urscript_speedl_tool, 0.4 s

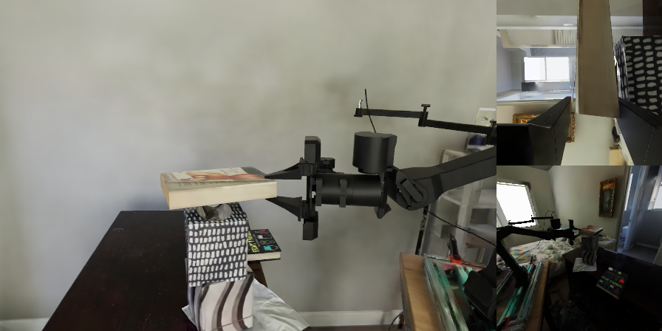R 53 190 550, -98 8 20, 7 100 -3, 34. Camera 506, 1 26 96, 100 -5 0

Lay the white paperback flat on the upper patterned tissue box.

speedl(in_tool([-0.016, 0.027, 0.001, 0.00, 0.00, 0.00]), a=5)
rq_move(255)
